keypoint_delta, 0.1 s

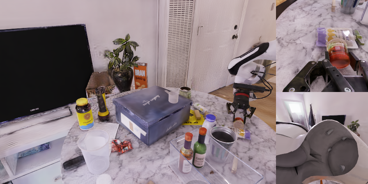R 508 546 721, -38 50 -77, -90 0 44, 45. Camera 577, -1 45 89, 100 3 0

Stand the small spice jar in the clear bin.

R500505495464498517537498481
